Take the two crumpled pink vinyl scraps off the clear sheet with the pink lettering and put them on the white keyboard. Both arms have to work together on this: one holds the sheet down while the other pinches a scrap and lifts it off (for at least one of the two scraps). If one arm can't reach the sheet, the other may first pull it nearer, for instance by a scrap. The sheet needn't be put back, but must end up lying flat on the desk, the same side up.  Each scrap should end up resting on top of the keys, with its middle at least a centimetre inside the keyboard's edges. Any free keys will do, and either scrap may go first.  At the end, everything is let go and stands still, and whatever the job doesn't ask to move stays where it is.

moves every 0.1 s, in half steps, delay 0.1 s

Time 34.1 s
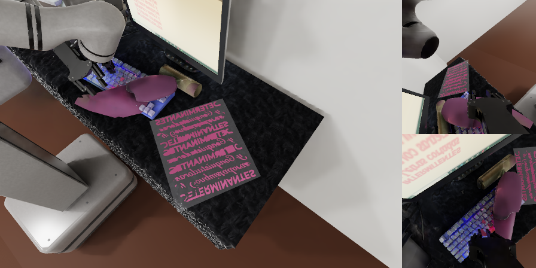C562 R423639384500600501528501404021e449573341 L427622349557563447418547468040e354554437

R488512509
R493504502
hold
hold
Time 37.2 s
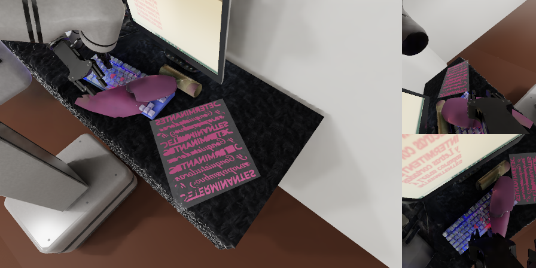C562 R425628382500600501529501404032e452567342 L427622349557563447418547468040e354554437

R511486496
R503494500
hold
hold
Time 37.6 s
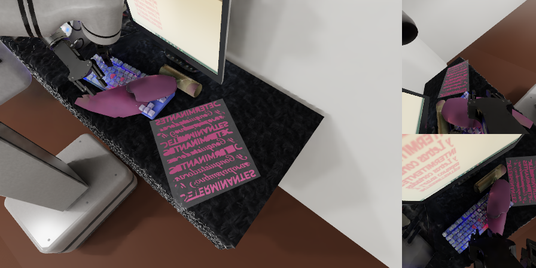C562 R426626381500600501529501404032e454562341 L427622349557563447418547468040e354554437

hold
hold
hold
hold
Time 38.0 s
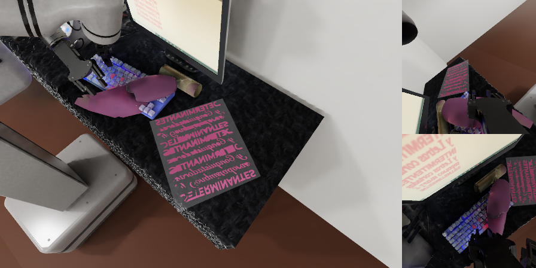C562 R426626381500600501529501404032e454562341 L427622349557563447418547468040e354554437

hold
hold
hold
hold
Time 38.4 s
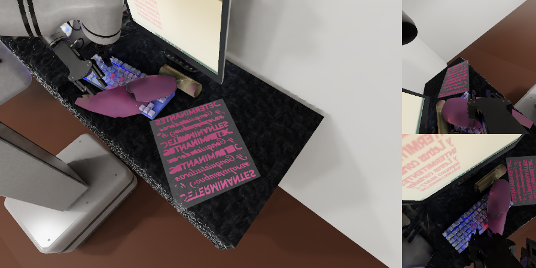C562 R426626381500600501529501404032e454562341 L427622349557563447418547468040e354554437

hold
hold
hold
hold
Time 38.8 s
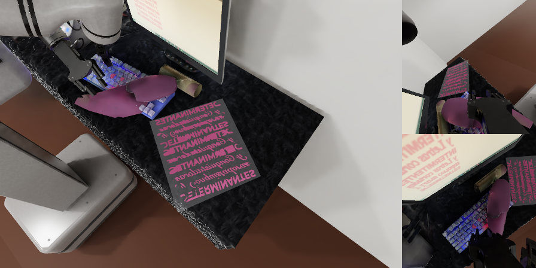C562 R426626381500600501529501404032e454562341 L427622349557563447418547468040e354554437

done
